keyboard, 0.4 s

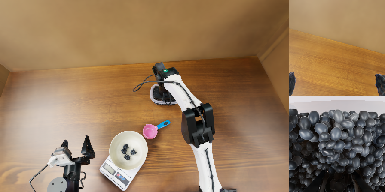R 100 819 418, 7 99 8, 100 -6 -6, 21. L -274 670 156, -10 8 99, 96 -25 12, 88. Camera 865, -1 88 47, 100 1 0

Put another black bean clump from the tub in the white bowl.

R> a20 r46 s9 i2 j6 x1
